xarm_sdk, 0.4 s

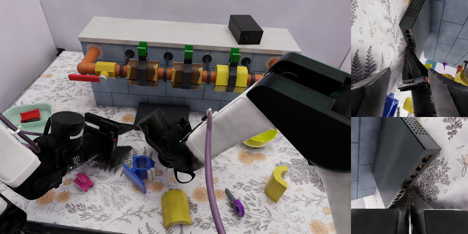R 344 70 14, 87 5 -49, -43 -42 -80, 0. L 279 154 52, 86 -30 -42, 40 -14 91, 61. Camera -113 2 519, 72 5 -69, 11 -99 4
right.set_servo_cartesian([343.9, 70.2, 13.9, -121.5, -20.3, -74.7])
right.set_gripper_position(0)
left.set_servo_cartesian([278.9, 154.4, 51.7, 114.9, 0.1, 70.8])
left.set_gripper_position(560)

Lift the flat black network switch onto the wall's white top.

left.set_servo_cartesian([286.2, 151.0, 51.2, 114.9, 0.1, 70.8])
left.set_gripper_position(563)
